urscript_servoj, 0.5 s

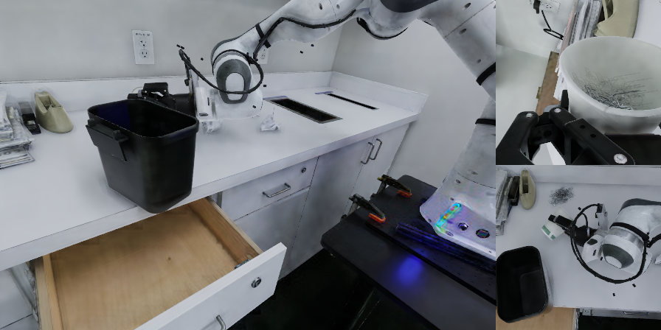R joints 13 53 26 -84 136 146 84, 693 531 92, 55 83 -12, 18 -25 -95, 77. Camera 17 759 334, 61 -62 -50, -66 -74 11
servoj([0.2223, 0.9219, 0.4577, -1.4641, 2.3759, 2.5546, 1.4726])
rq_move(32)

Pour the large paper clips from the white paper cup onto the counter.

servoj([0.2033, 1.0790, 0.5440, -1.2910, 2.3538, 2.5321, 1.7859])
rq_move(33)
